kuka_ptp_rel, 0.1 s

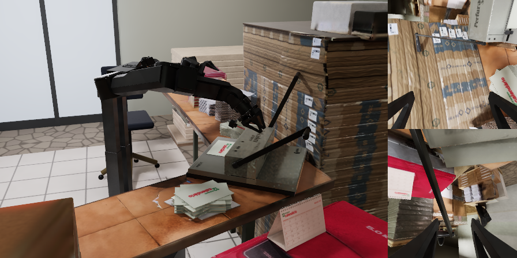R joints -105 21 120 -63 51 40 -24, 707 -201 278, 71 -6 -70, 13 99 4, 44. L joints 69 -66 -48 142 34 -24 -81, 367 234 372, 94 -4 -34, -34 -1 -94, 99. Camera 942 -1669 807, -32 88 -34, 94 34 0

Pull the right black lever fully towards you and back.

R: PTP_REL {A1 0.72, A2 -0.10, A3 0.74, A4 2.41, A5 1.67, A6 -3.21, A7 -0.08}
R: GRIP(44.7)
